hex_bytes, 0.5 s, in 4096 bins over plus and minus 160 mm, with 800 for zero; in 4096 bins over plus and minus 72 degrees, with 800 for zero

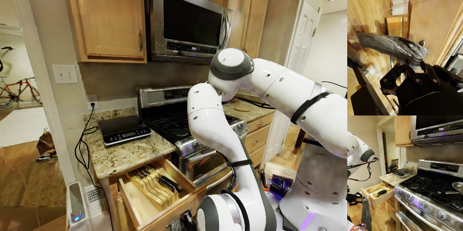R 50 567 377, -26 64 73, -40 -76 52, 39. Camera 450, 0 32 95, 100 -1 0

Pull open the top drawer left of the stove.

8058168137FB7FF7FDEBF
